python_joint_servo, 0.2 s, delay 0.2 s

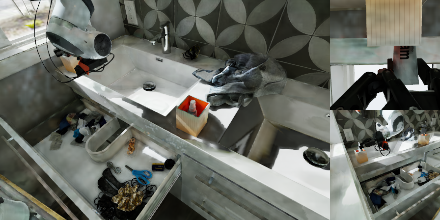R joints -8 15 13 -126 90 115 -139, 568 258 114, 19 94 -27, -98 20 1, 36. Camera 111 -489 444, 62 35 -71, 44 -89 -5
arm.servo_j([-0.145, 0.265, 0.232, -2.204, 1.571, 2.007, -2.430])
arm.gripper.move(0.036)

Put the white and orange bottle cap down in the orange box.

arm.servo_j([-0.137, 0.295, 0.231, -2.186, 1.575, 2.041, -2.445])
arm.gripper.move(0.000)
